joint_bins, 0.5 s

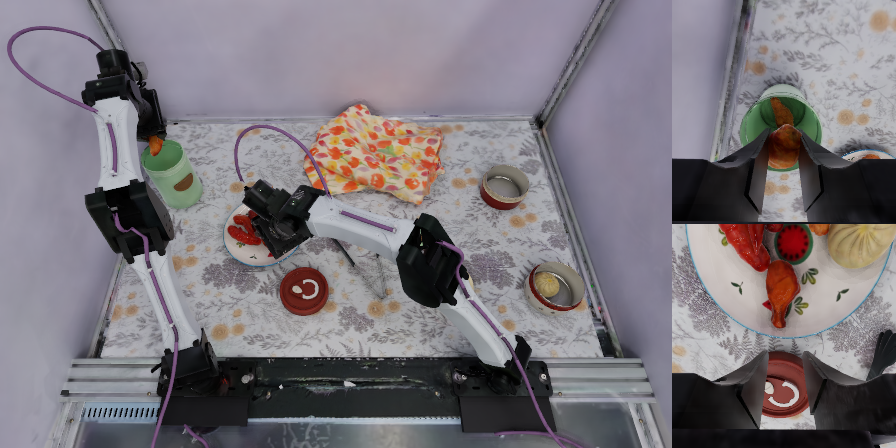R joints 60 136 122 -49 7 19, 282 157 80, 34 32 -89, 63 -78 -4, 37. L joints 17 131 139 -63 1 1, 516 461 206, 56 15 -81, 26 -97 -1, 26. Camera -176 19 937, 52 2 -86, 0 -100 -2

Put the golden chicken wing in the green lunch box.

130 145 157 111 129 129 109 128 128 128 128 128 128 0
